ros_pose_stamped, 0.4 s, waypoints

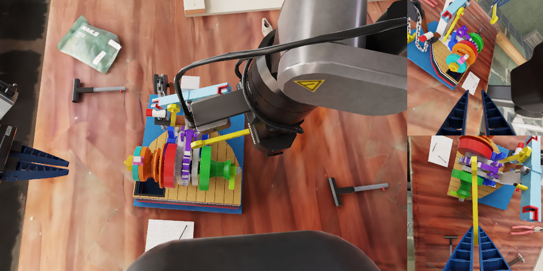R 337 -107 276, 8 7 -99, 98 18 9, 7. L 303 221 245, -10 -86 -51, -77 -26 59, 20. Camera 134 -7 775, 37 -3 -93, -7 -100 0
right_pose: {position: {x: 0.3365, y: -0.1068, z: 0.2762}, orientation: {x: 0.640, y: 0.767, z: 0.052, w: 0.011}}
right_gripper: {position: 0.0066}
left_pose: {position: {x: 0.3030, y: 0.2208, z: 0.2449}, orientation: {x: 0.775, y: -0.392, z: 0.172, w: 0.465}}
left_gripper: {position: 0.0201}

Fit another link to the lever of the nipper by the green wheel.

right_pose: {position: {x: 0.3596, y: -0.1177, z: 0.2824}, orientation: {x: 0.753, y: 0.657, z: -0.004, w: 0.011}}
right_gripper: {position: 0.0000}
left_pose: {position: {x: 0.3028, y: 0.2209, z: 0.2449}, orientation: {x: 0.775, y: -0.392, z: 0.171, w: 0.465}}
left_gripper: {position: 0.0202}
